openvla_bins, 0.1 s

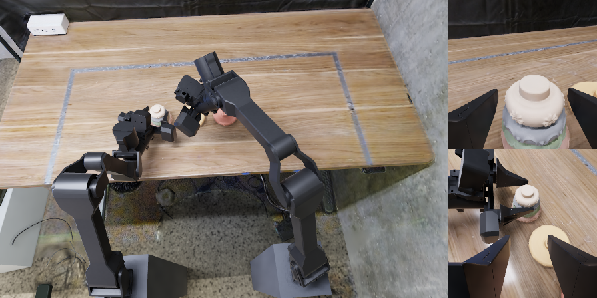R -110 -118 816, -61 6 79, 41 -83 38, 36. L -224 -123 930, 27 -76 59, 96 25 -12, 67. Camera 848, -1 -43 -90

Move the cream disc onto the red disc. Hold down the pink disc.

113 125 137 130 123 128 107 126 135 122 124 128 131 245
